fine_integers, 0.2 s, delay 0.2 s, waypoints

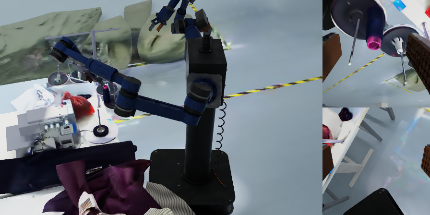R 246 -513 463, 56 -4 -83, -55 -76 -34, 75. L 510 106 443, -23 -44 -87, 88 -47 0, 59. Base. Camera 144 1747 1417, 2 -83 -56, -100 -2 0
24642,-51296,46315,-26755,9955,-8397,7540,51009,10639,44252,24022,14418,-6406,5912,0,0,0

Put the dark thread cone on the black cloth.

24640,-51295,46302,-26746,9961,-8374,7540,50403,8449,41903,24044,14433,-6463,6078,-1,2,12
